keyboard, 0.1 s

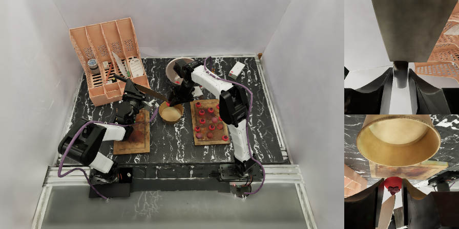R -4 855 539, -29 95 -12, 28 -3 -96, 27. L -204 747 579, 13 -5 99, -30 95 9, 22. Camera 971, -1 88 48, 100 1 0

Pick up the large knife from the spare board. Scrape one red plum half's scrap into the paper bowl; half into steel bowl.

R> a2 r3 s2 k1 j1 x2 L> d1 x22
